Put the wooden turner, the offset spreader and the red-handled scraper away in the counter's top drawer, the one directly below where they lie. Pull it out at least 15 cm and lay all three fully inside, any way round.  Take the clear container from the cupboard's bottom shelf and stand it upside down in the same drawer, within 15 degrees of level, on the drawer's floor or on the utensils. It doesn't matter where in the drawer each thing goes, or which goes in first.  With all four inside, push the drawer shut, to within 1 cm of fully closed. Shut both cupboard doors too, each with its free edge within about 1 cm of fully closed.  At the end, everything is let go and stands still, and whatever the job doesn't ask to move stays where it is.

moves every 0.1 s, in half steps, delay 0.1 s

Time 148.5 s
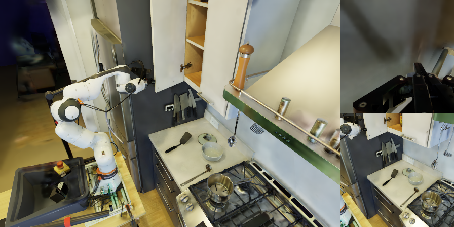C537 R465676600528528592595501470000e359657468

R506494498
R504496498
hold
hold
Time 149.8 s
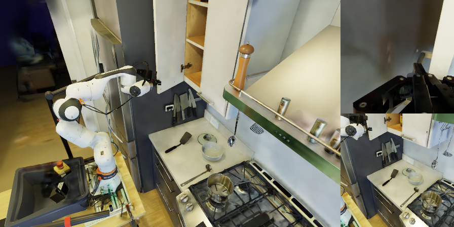C537 R479674591535524591593500464000e361656470

R587512455496502502500
R591512457496502502500
R589510463496502502500
R593510467496502502500
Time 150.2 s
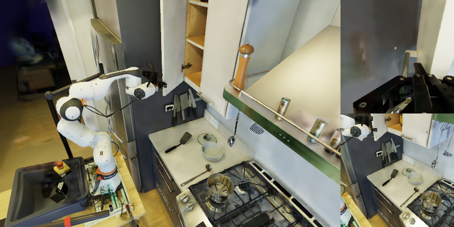C537 R491674583539524589592500460000e364655471

R595510471496502504500
R591510475496502504500
R595510477494502504500
R599510479494504502500
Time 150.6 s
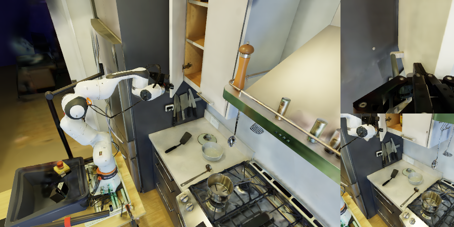C537 R503674578543524587590500456000e371652474

R597510481496504502500
R600510487496504502500
R606510491496504502500
R604510493494506502500
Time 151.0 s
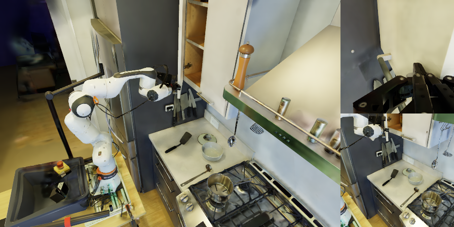C537 R516674575545524586588501453000e380650476

R610510500494506502500
R612512506494508500500
R608512511496508502500
R602512515496508502500
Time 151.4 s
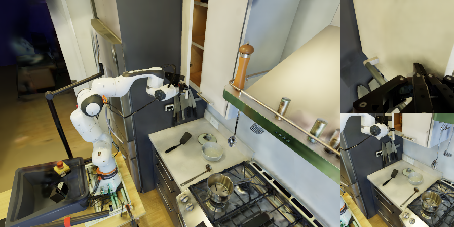C537 R530674574549524584586501450000e391650479

R590512517496506502500
R568512516494504502500
R556512516494504502500
R546510515496504502500
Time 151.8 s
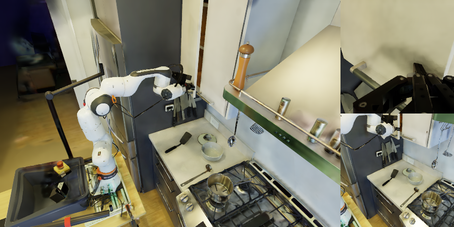C537 R542674575552524582585500447000e402650480

R537510517
R530510515
R522512515
R518512513494500504500
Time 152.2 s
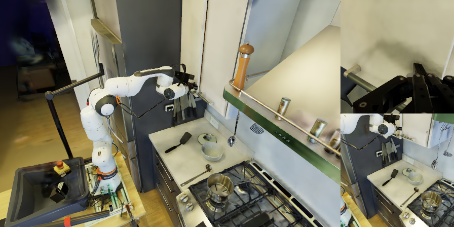C537 R546674576553524581584500445000e407651481

R516512513494500504500
R514514512496500504500
R514514514
R514514514
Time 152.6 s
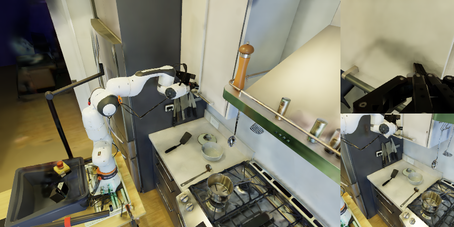C537 R548674577553524581584500445000e409651482

R514514514
R514514514496500504500
R510514512494500504500
R506516512494500504500
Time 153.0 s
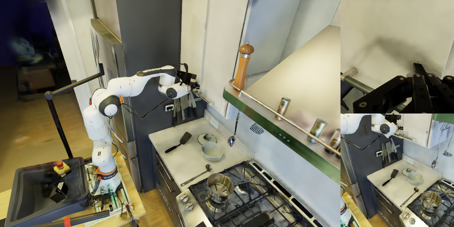C537 R550674578554523581583500445000e410651482

R504516510496500504500
R502516510496500504500
R500514510496500504500
R500514510496500504500
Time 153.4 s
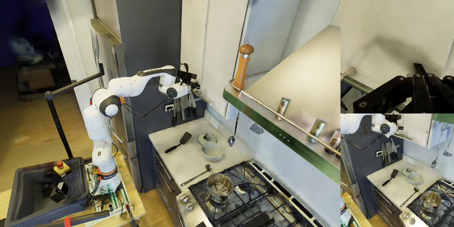C537 R551674578554524581583499445000e411652482

R500514510
R500510508
R500506504
hold
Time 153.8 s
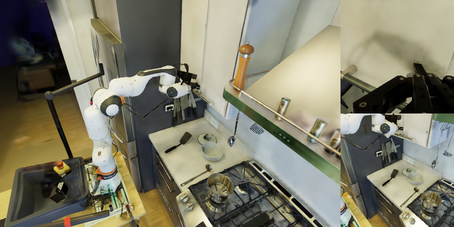C537 R551676579553526580583500445000e412652483

hold
hold
hold
hold
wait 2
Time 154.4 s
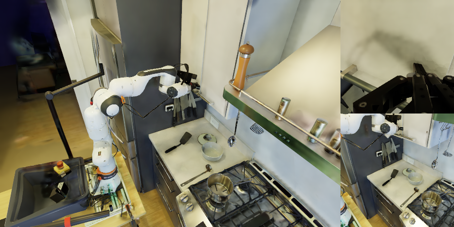C537 R551676579553526580583500445000e412652483

hold
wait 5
R485490474
R468482449
R456480437
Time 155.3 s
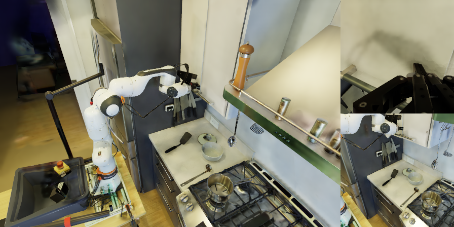C537 R551675578554526580583500444000e411652482

R434480428500496502540
R422484425500496504540
R420490427500496504540
R432500446500496504540
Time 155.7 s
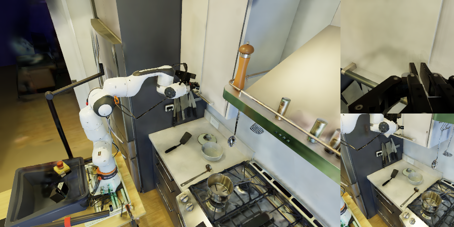C537 R547670568555525580583499444017e404650480

R439506454498496504540
R445510462498496504540
R451510466500496504540
R455510469498496504540
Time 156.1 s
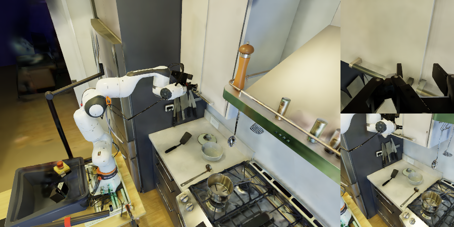C537 R542667561554525580583499444053e396649478

R459508473498498502531
R463510477498498502522
R463510481498496502513
R465510481
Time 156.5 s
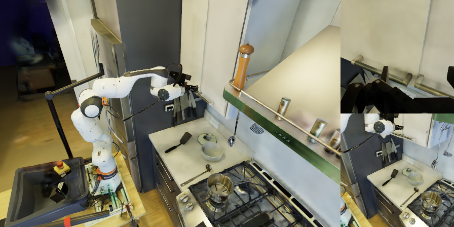C537 R539666558555525580582499443086e392649476

R467510481
R469512483
R472512489
R474514495
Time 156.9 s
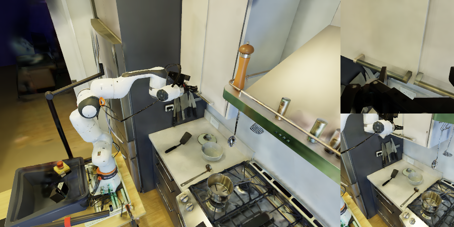C537 R538666555555525580583499444088e390649476

R478514497
R478516497
R480516497
R482512497
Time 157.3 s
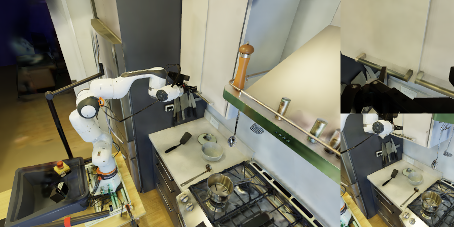C537 R537666555554525580583500444088e389649476

R486508500
R492504502
R496500504
hold
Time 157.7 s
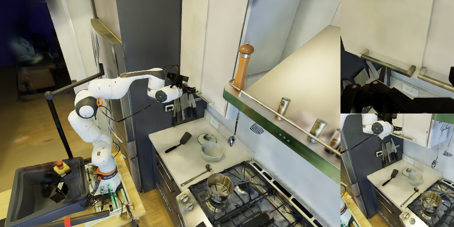C537 R534668555553526581584500445088e387649476

hold
R506500500
R506500500
R504500500
R504500502
R504500502
R504500502
R504500502
R504500502
R504500502
R504500502
R504498502
R504498502
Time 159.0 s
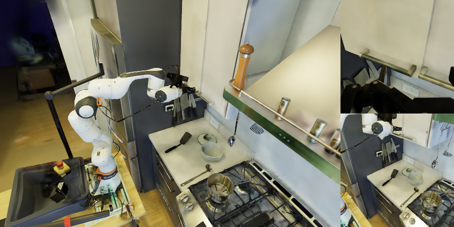C537 R534668555553526581584500445088e387650476

R502496502
R502496502
R502496502
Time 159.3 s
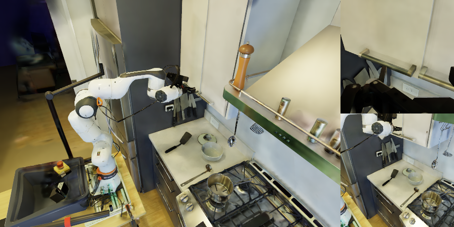C537 R534668555553526581584500445088e387649476

done
